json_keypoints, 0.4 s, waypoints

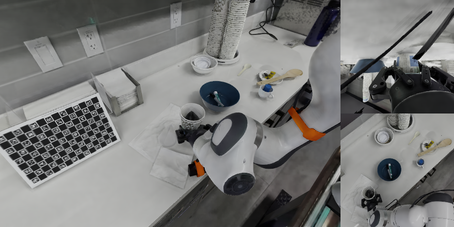R 545 276 30, 78 -38 -50, 43 90 -1, 68. Camera 268 600 567, 52 -42 -74, -63 -78 0
{"arm": {"points": [451.3, 321.7, 90.3, 525.7, 236.6, 30.6, 564.0, 316.2, 30.1]}}

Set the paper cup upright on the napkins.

{"arm": {"points": [449.3, 335.7, 149.7, 521.3, 244.0, 96.4, 559.4, 324.3, 85.1]}}
